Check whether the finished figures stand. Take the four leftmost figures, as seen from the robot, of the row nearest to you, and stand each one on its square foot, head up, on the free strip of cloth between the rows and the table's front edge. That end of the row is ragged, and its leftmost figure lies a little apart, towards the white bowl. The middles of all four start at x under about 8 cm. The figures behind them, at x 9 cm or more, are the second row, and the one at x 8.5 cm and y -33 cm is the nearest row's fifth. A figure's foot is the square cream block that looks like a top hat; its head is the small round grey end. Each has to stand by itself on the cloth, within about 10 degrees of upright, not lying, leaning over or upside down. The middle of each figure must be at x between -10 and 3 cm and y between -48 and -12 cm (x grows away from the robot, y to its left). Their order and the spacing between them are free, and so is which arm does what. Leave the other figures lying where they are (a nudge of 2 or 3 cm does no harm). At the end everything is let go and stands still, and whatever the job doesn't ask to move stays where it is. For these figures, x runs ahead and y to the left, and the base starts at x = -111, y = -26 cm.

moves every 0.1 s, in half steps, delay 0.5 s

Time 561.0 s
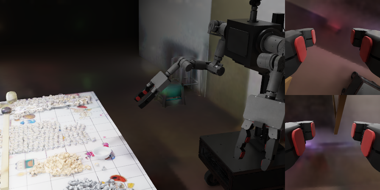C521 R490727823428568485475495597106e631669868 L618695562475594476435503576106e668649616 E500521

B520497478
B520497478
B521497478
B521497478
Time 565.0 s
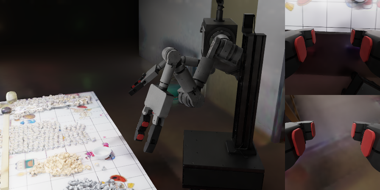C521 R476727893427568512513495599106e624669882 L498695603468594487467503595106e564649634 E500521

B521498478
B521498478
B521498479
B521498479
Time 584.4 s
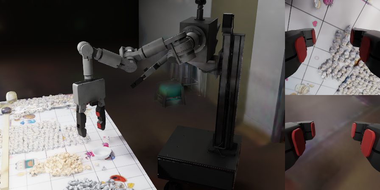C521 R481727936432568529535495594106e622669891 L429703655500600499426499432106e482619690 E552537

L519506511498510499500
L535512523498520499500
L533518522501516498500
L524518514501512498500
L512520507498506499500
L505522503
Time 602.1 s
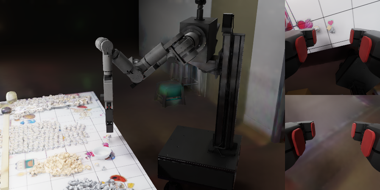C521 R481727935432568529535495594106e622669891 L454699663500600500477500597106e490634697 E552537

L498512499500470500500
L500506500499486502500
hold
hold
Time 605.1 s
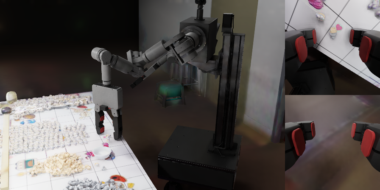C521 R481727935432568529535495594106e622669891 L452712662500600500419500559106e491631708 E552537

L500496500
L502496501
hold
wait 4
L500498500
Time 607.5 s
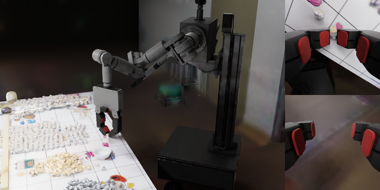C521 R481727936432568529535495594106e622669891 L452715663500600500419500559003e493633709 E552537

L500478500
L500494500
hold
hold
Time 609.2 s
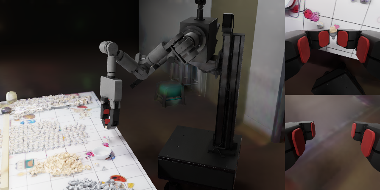C521 R480727935432568528535495594106e622669891 L452702662492597479460516590003e501640717 E552537

L508478498451574484498e577572451
L509484496447572480498
L509484496443570478498
L509486496442566477498
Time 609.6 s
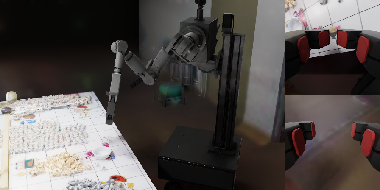C521 R481727935432568529535495594106e622669891 L453696662481589460512543589003e514651719 E552537

R500496500 L509486496440564475498
L508496495437558476498e567530396
R500504500 L509500494437554476498e555518389
R500504500 L508504495437548476498
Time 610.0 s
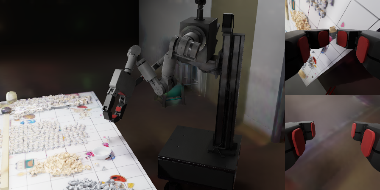C521 R481727935432568528534495594106e622668891 L453692662464573442559566546003e532663710 E552537

L507508497436542478498
L507514497440536480498
L505520496440530483498
L504524498446524486498
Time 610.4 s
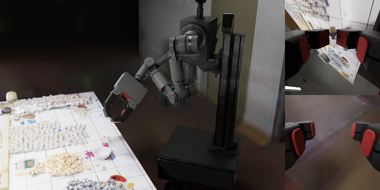C521 R481726935432568528534495594106e622666891 L454690662447551433578560484003e549669693 E552537

L504528498452522487498
L503532499457516490498
L503534499462512493498
L501534498472510497498
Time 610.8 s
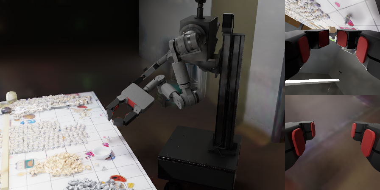C521 R481726935432568528534495594106e622666891 L456693661434528430575530441003e557669678 E552537

L500532500478508501498
L500528500487504502498
L500524500493502503498
L500516500
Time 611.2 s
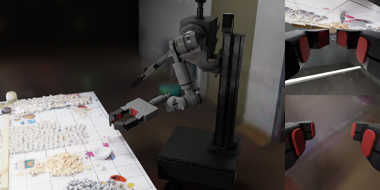C521 R481726935432568528534495594106e622666891 L457700661427510433568502426003e559668674 E552537

L500510500
L500504500
hold
hold
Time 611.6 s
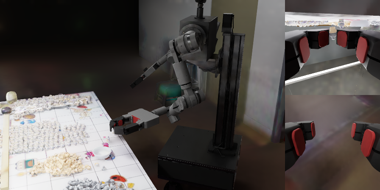C521 R481726935432568528534495594106e622666891 L456706661424501435565495424003e558669676 E552537

hold
L500504500
L500506500
L500506500
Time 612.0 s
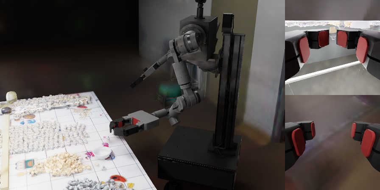C521 R481726935432568528534495594106e622666891 L457707661424501435565494424003e558669678 E552537

L500506500
L500506500
L500504500
L500506500
L500508500
L500506500
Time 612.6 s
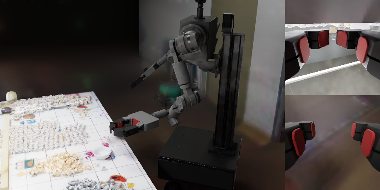C521 R481726935432568528534495594106e622666891 L457708661424501435565494424003e558669678 E552537

L500504500
L500500500
L500500500
hold
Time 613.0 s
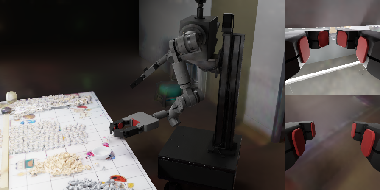C521 R481726935432568528534495594106e622666891 L457710661424501435564494424003e557669679 E552537

hold
L500500500500500500525
L500500500500500500525
L502498501500500500540
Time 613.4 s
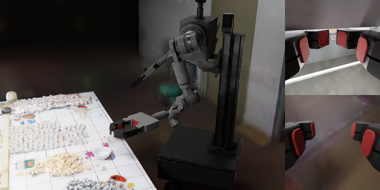C521 R481726935432568528534495594106e622666891 L456710661424501435565495424003e557669680 E552537

L502496501500500500540
L504492505500500500536
L509488508500500500539
L513480510500500500528
L514474511500500500529
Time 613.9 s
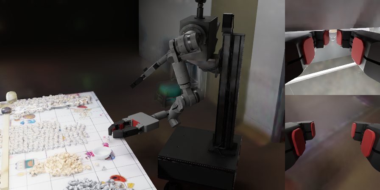C521 R481726935432568528534495594106e622666891 L456710661424501435565495424052e557669680 E552537

L509466508502500501505
L503462502505498503500
L502460501511496504500
L499458502517496506500
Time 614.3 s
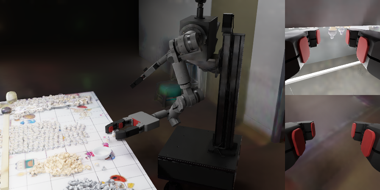C521 R481726935432568528534495594106e622666891 L458708662424501435565495424105e558669679 E552537

L497458501524494510500
L497458501528492512500
L493460503533488515500
L492462502537486516500
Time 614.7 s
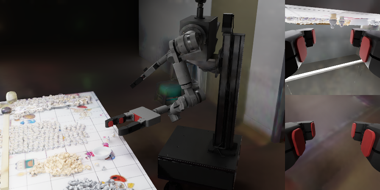C521 R481726935432568528534495594106e622666891 L459701663425503434566500425106e559669677 E552537

L489464503542484519500
L487468502545482522500
L483472501548476525500
L481474500552474527500
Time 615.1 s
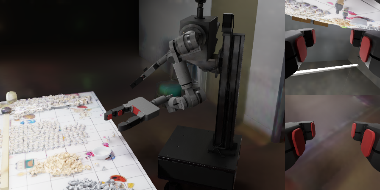C521 R480726935432568528534495594106e622666891 L459692663429510431570520431106e559669677 E552537

L479480504554470530500
L477484503553466532500
L475488503554460535500
L475494503555458536500
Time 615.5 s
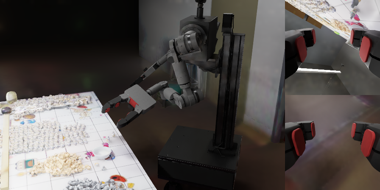C521 R480726935432568528534495594106e622666891 L455685664436524427572552454106e555669684 E552537

L472498504555454536500
L470500503554450538500e412464552
L469506505555444540500e408458540
L468510502553442539500
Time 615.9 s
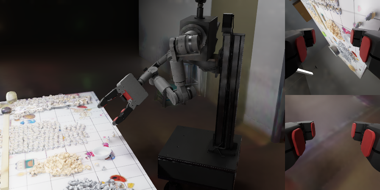C521 R480726935432568528534495594106e622666891 L450682664447539425561579498106e545668698 E552537

L467510504551438540500
L469514505549434539500
L466516505545432537500e418442509
L467516504543430538500e420444493
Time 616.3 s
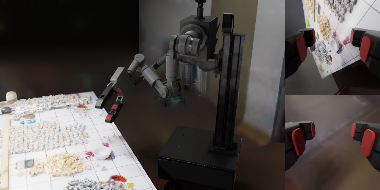C521 R480726935432568528534495594106e622666891 L444682664461557428526582551106e530661712 E552537

L471518501541428537500
L473520502540426534500
L473520502537424532500
L474520501535422528500e442444476
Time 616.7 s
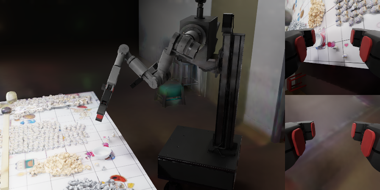C521 R480726935432568528534495594106e622666891 L438686665476573437472557577106e514649719 E552537

L476520502531424526500e445448467
L479518499530426523500
L483518501528426519500
L483518501525426517500
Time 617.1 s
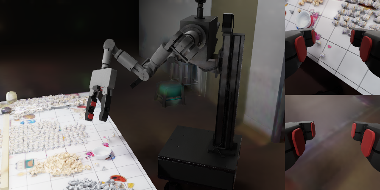C521 R481726935432568528534495594106e622666891 L433691664488586450421522557106e501637718 E552537

L486516501523430516500
L488514500522434513500
L489514498520438510500e479478457
L492512498518440509500e484484457
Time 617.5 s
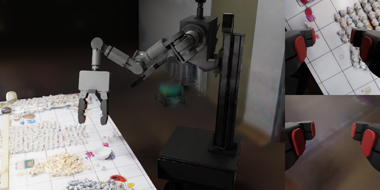C521 R481726935432568528534495594106e622666891 L428696664496594466400498505106e491626713 E552537

L494510499516446508500
L496510500516452505500
L497508498514458504500
L498506496510462503500
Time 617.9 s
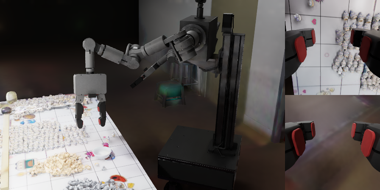C521 R481726935432568528534495594106e622666891 L426700665500598482411491454106e485618707 E552537

L498504499508470502500e499506471
L498502499509476501500e498508468
L501504498505484499500
L501502498503490499500
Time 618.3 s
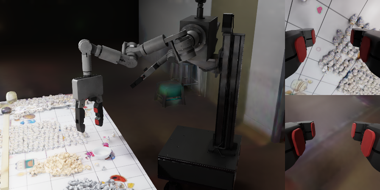C521 R481726935432568528534495594106e622666891 L425702665501600493435495424106e482615700 E552537

hold
Le502508497
Le502510497
hold
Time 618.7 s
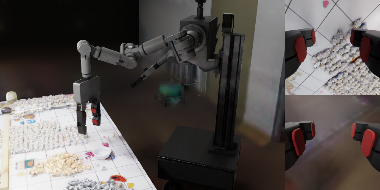C521 R481726935432568528534495594106e622666891 L425703664501600499450499413106e482614695 E552537

hold
hold
L510506511499504502500
L519512523499508502500
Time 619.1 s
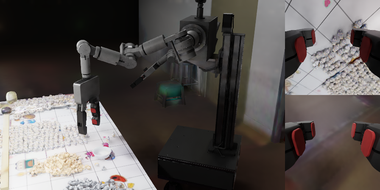C521 R481726935432568528534495594106e622666891 L425703665500600500452500412106e482615694 E552537

L519516523500508500500
L514518515
L506520509
L503522502e508520491
L504512505e506520490
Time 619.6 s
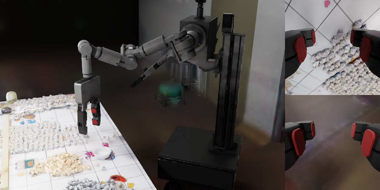C521 R480726935432568528534495594106e622666891 L426704667499600499450499413106e483617696 E552537

L506504509
L515502514
L521500520
L527500525
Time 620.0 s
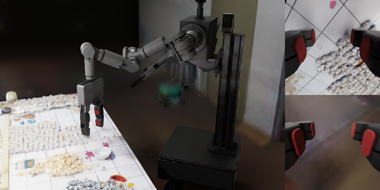C521 R481726935432568528534495594106e622666891 L428709669499600500448499414106e485622699 E552537

L528500527
L524500522
L521502520
L512492512
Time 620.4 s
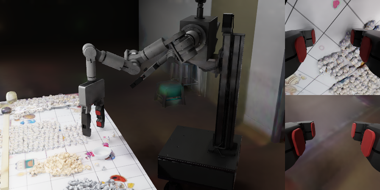C521 R480726935432568528534495594106e622666891 L431709672499600500449499414106e487625700 E552537

L504482505
L497482493
L491488483
L487494471
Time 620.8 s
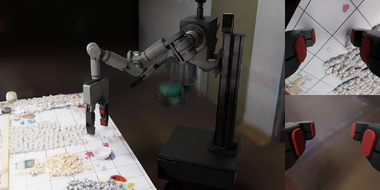C521 R480726935432568528534495594106e622666891 L435709676499600500449499414106e490628705 E552537

L485500467
L491500480
L498498496
hold
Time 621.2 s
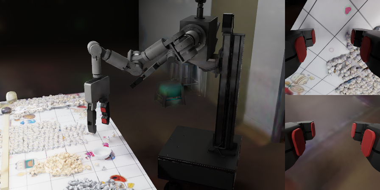C521 R481726935432568528534495594106e622666891 L436706675500600499449499414106e489627704 E552537

hold
L492510493500498500500
L488522486498492499500
L485524482498488499479
